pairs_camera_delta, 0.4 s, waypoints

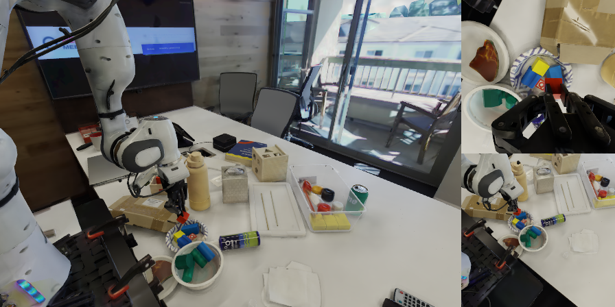R -171 207 779, 11 90 43, 19 -44 87, 19. Camera 655, -2 -89 -46

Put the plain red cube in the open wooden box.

position x=-63 y=-71 z=+71 rotation rx=-1.9 ry=-28.7 rz=-13.8 grip=-18
